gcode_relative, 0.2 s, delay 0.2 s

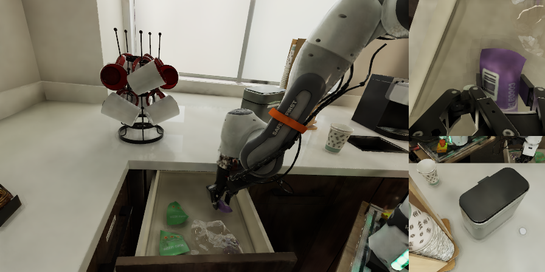R 459 209 -114, 0 2 -100, 24 97 2, 47. Camera 167 660 394, 61 -67 -43, -70 -71 11

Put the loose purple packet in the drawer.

G91 G1 X-0.1 Y0.1 Z0.5 A0.2 B0.3 C0.2 S65.4
